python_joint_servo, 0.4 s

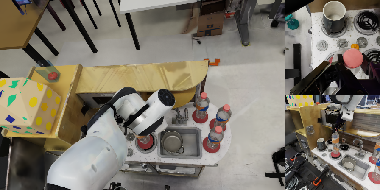R joints 10 31 -18 -108 49 123 53, 619 36 282, 1 51 -86, 100 -3 -1, 32. Camera 308 -202 1141, 47 22 -85, 11 -97 -19
arm.servo_j([0.174, 0.537, -0.314, -1.881, 0.847, 2.152, 0.928])
arm.gripper.move(0.032)

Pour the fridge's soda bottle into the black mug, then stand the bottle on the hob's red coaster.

arm.servo_j([0.162, 0.568, -0.302, -1.874, 0.860, 2.168, 0.902])
arm.gripper.move(0.000)
